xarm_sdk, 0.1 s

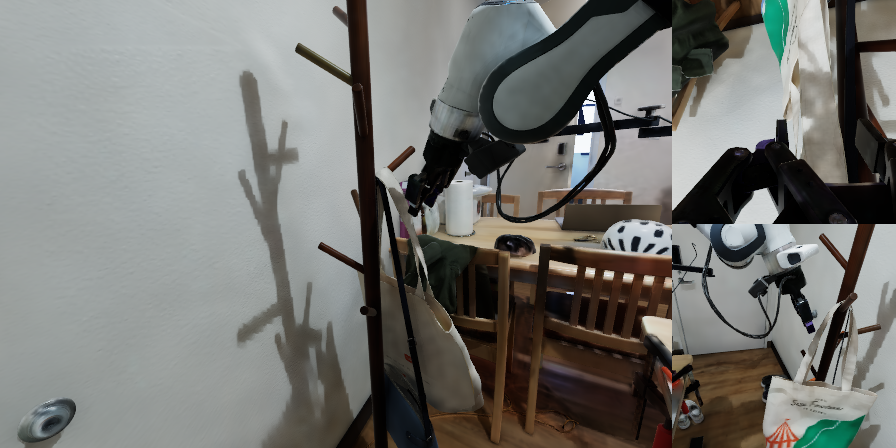R 530 -6 375, 45 -25 -86, 24 96 -16, 53. Camera 297 562 502, 62 -75 -24, -78 -62 -10
arm.set_servo_cartesian([530.4, -5.9, 374.5, -169.5, 29.5, 171.4])
arm.set_gripper_position(511)

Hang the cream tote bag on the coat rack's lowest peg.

arm.set_servo_cartesian([550.7, -7.4, 363.7, -170.4, 30.4, 171.0])
